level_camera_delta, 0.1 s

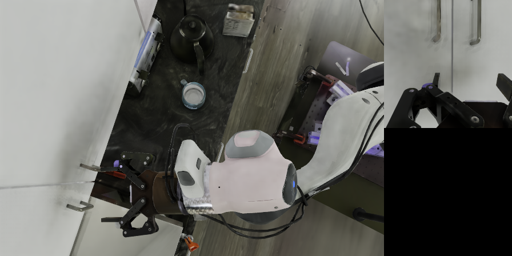R -159 766 -35, -95 32 -4, 4 0 -100, 87. Camera 1462, 1 99 12, 100 -1 0

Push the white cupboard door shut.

R524503503500502500501
